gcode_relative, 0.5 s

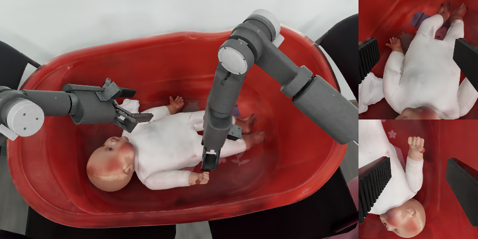R 474 -27 227, -11 10 -99, -97 20 12, 55. L 619 99 221, 23 -69 -69, -91 -40 10, 71. Camera 175 76 1104, 41 -6 -91, -15 -99 0

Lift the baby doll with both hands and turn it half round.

T1 G91 G1 X-0.2 Y0.6 Z0.1 A-0.4 B0.3 C0.5 S55.9
T2 G91 G1 X-0.1 Y0.0 Z0.6 A0.0 B0.0 C0.0 S72.1
